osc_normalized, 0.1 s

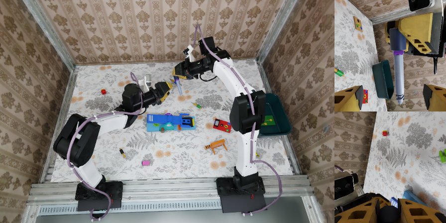R 460 -46 226, 12 85 -52, 26 -53 -81, 21. L 384 -11 213, 49 -86 -11, -16 -21 96, 63. Camera -138 -9 939, 49 1 -87, -3 -100 -2

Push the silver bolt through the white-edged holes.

[0.053, 0.037, -0.063, -0.038, 0.015, -0.054, 0.84, -0.031, 0.044, -0.024, 0.064, -0.046, -0.072, -0.41]
